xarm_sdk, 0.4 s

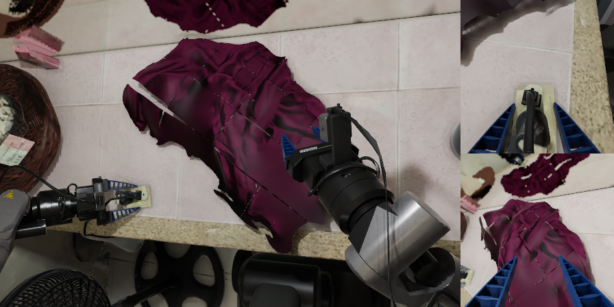R 399 -97 170, 60 53 -60, 27 -84 -47, 59. L 259 370 18, 15 -72 -68, -98 -20 -1, 53. Camera 308 -209 866, 8 34 -94, 3 -94 -34
right.set_servo_cartesian([398.7, -97.0, 170.5, -141.8, -40.2, -8.8])
right.set_gripper_position(497)
left.set_servo_cartesian([258.6, 370.1, 17.7, -179.5, -47.2, -78.6])
left.set_gripper_position(444)

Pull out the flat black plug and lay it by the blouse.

right.set_servo_cartesian([398.8, -96.9, 170.6, -141.8, -40.2, -8.8])
right.set_gripper_position(496)
left.set_servo_cartesian([256.7, 366.0, 17.8, -179.1, -47.5, -79.8])
